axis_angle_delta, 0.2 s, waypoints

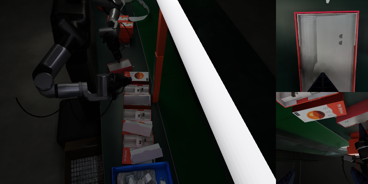R 234 -253 247, 40 68 -62, -87 50 -1, 79. L 225 57 76, 20 4 -98, 20 -98 1, 0. Camera 181 -1111 1177, 10 61 -78, 99 -16 0

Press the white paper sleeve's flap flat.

right position: 0.0 0.0 0.0; rotation: 0.61 -0.48 -0.62 0.1; gripper: 8.0
left position: 0.1 0.1 -0.9; rotation: 0.37 0.89 -0.28 0.1
